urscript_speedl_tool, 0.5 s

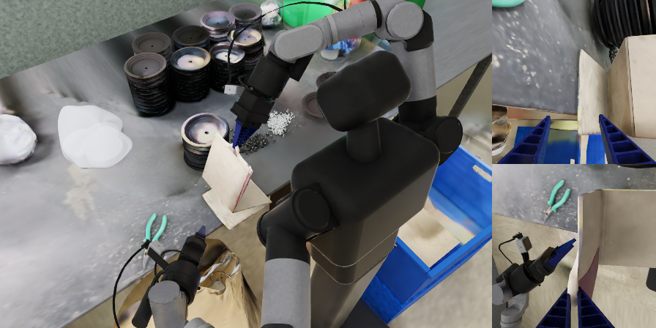R -30 729 658, -50 78 -39, 61 63 48, 9. L -135 936 505, 9 40 91, 38 -86 34, 50. Camera 987, 0 78 63, 100 0 0

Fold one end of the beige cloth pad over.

speedl(in_tool([-0.001, 0.037, 0.043, -0.01, 0.00, 0.00]), a=5) # right
rq_move(255) # right
speedl(in_tool([-0.022, -0.001, 0.009, -0.09, 0.04, -0.08]), a=5) # left
rq_move(131) # left
